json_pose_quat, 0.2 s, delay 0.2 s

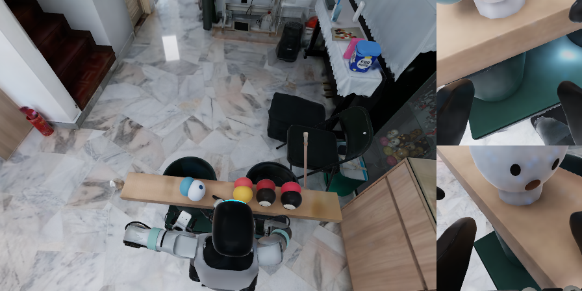R 236 87 816, 55 78 -32, 82 -58 -1, 75. L 176 180 796, 80 -23 -56, -38 -91 -18, 68. Camera -145 27 1869, 57 3 -82, 7 -100 1
{"right": {"position": [0.236, 0.087, 0.816], "rotation": [0.271, -0.722, -0.370, -0.518], "gripper": 0.075}, "left": {"position": [0.176, 0.180, 0.796], "rotation": [0.014, 0.856, -0.216, 0.469], "gripper": 0.068}}

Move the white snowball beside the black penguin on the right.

{"right": {"position": [0.264, 0.128, 0.803], "rotation": [0.267, -0.725, -0.372, -0.515]}, "left": {"position": [0.177, 0.180, 0.796]}}
